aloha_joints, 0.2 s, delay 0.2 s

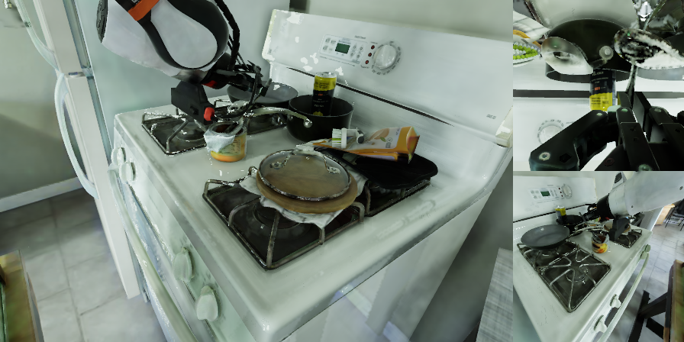R joints 35 6 -21 -124 -138 164 147, 653 165 142, 89 0 -46, 0 100 1, 12. Camera 230 -361 348, 53 66 -53, 79 -61 4
[0.605, 0.111, -0.365, -2.165, -2.410, 2.855, 2.574, 0.13]

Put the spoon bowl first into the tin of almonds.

[0.612, 0.063, -0.355, -2.232, -2.422, 2.803, 2.586, 0.00]
